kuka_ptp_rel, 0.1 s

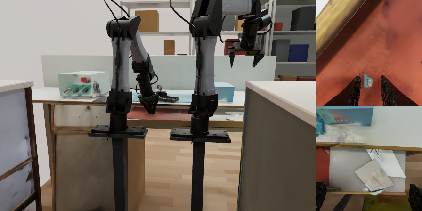R joints -45 88 94 -76 -21 -43, 275 -340 255, 48 2 -88, 2 -100 -2, 94. L joints -8 97 52 -32 9 38, 308 75 17, 17 -20 -97, -74 -67 1, 26. Camera -828 -113 300, 97 13 -21, 14 -99 0

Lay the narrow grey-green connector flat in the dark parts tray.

L: PTP_REL {A1 -0.08, A2 -0.01, A3 0.00, A4 0.00, A5 -0.13, A6 0.29}
L: GRIP(21.0)
